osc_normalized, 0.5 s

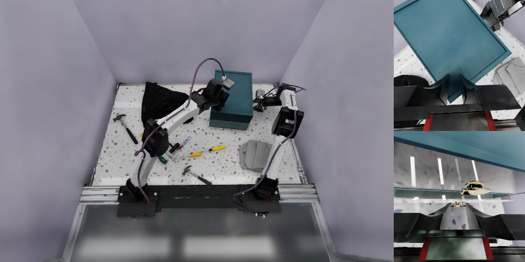R 523 -342 55, 29 83 -48, 94 -16 29, 40. L 441 -125 179, 58 -55 -59, -69 -72 0, 26. Camera -173 12 964, 49 0 -87, -1 -100 0

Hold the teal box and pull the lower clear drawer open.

[-0.039, -0.288, -0.002, -0.205, 0.036, -0.072, 1.00, 0.000, 0.000, 0.000, 0.008, 0.003, 0.000, 0.41]
